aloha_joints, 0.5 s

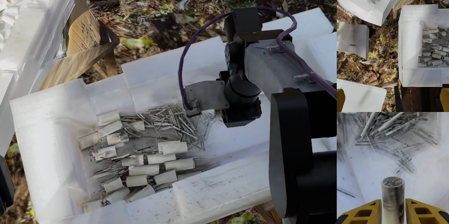R joints -13 119 79 -46 -4 -93, 383 -228 75, 9 6 -99, 98 -19 7, 20. L joints 13 78 98 -83 7 11, 279 193 377, 47 -1 -88, 0 -100 2, 93. Camera 67 8 887, 40 -14 -91, -33 -94 0
[0.228, 1.358, 1.710, -1.447, 0.118, 0.186, 1.00, -0.229, 2.069, 1.381, -0.811, -0.078, -1.615, 0.21]

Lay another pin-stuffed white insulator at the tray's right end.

[0.228, 1.358, 1.710, -1.447, 0.118, 0.186, 1.00, -0.436, 2.041, 1.394, -0.714, -0.142, -1.860, 0.10]
